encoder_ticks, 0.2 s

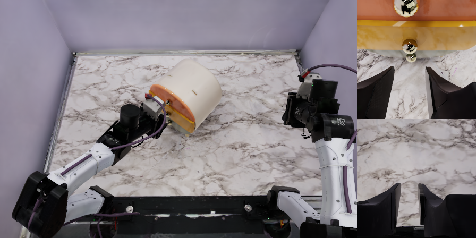R joints -7 56 68 -57 -2 -2, 250 -329 249, 69 -5 -72, -7 -100 0, 26. L joints -31 66 32 11 10 4, 296 100 146, 69 -61 -39, -66 -75 1, 46. Camera -164 38 965, 49 0 -87, -1 -100 0
1968,2691,2819,1402,2029,2026,26,1695,2802,2414,2170,2165,2091,46

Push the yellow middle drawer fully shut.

1968,2691,2819,1402,2029,2026,26,1690,2834,2433,2189,2157,2088,47
